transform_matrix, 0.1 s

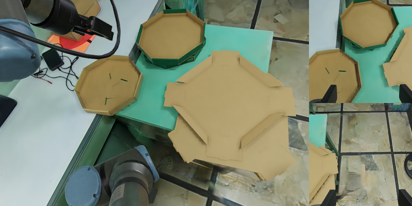R 377 -372 428, 50 -1 -86, -1 -100 1, 87. L 372 362 415, 48 -1 -88, 1 -100 1, 87. Camera 91 13 751, 35 32 -88, 37 -91 -18
right matrix: 0.863 -0.012 0.505 0.377 -0.006 -1.000 -0.014 -0.372 0.505 0.010 -0.863 0.428; gripper: 0.087
left matrix: 0.875 0.010 0.483 0.372 0.014 -1.000 -0.006 0.362 0.483 0.012 -0.875 0.415; gripper: 0.087

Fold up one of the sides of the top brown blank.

right matrix: 0.876 0.014 0.482 0.383 0.019 -1.000 -0.004 -0.366 0.482 0.013 -0.876 0.427; gripper: 0.088
